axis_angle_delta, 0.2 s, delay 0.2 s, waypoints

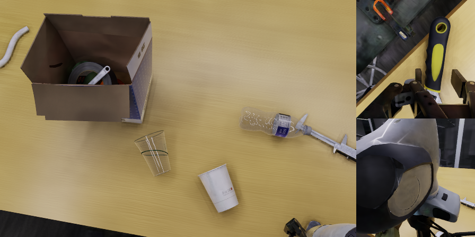R 283 -80 30, 1 1 -100, 68 73 1, 47. Camera 219 216 989, 33 7 -94, 21 -98 0

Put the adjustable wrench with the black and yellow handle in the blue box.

position: 0.0 -0.2 -1.2; rotation: -0.61 0.51 -0.60 0.8; gripper: 4.6
